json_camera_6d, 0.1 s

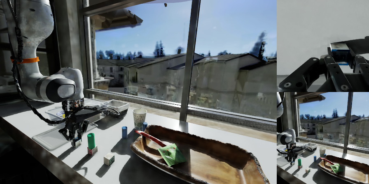R -298 239 581, -3 98 20, -50 16 -85, 30. Camera 389, 2 -98 -22
{"arm": {"position": [-0.298, 0.239, 0.581], "rotation": [0.865, 0.129, -0.484, -0.500, 0.160, -0.851], "gripper": 0.030}}

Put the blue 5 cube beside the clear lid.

{"arm": {"position": [-0.297, 0.238, 0.586], "rotation": [0.861, 0.130, -0.492, -0.508, 0.169, -0.845], "gripper": 0.000}}
